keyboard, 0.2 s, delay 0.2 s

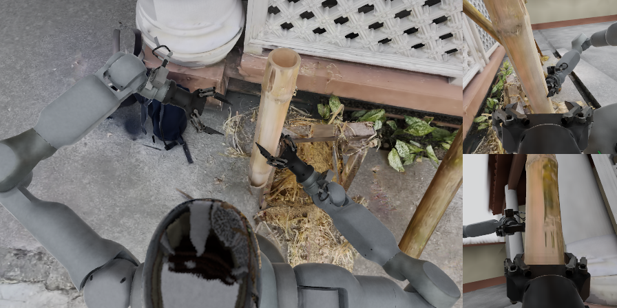R 114 844 410, -74 -36 56, 55 14 82, 76. L -3 762 424, 87 46 -19, -26 9 -96, 97. Camera 1428, 1 92 38, 100 -1 0

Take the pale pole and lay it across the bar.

R> a14 r2 w1 i4 q1 j1 x41
